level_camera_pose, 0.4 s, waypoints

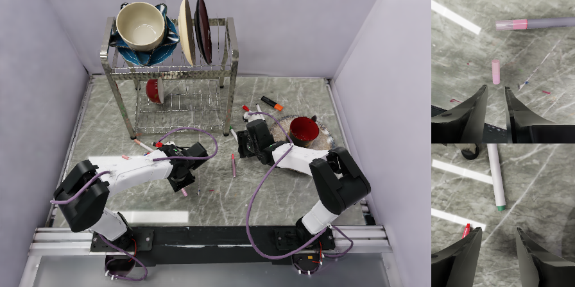R 138 915 515, -25 71 66, 95 7 30, 45. L -100 892 350, -15 94 30, 85 -3 52, 24. Camera 956, 2 87 50, 100 -2 0
R534729379475571566595507530045 L475723337485594530585497552024

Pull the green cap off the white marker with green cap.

R531729387463565566590508542046 L474722337484594529585499552023
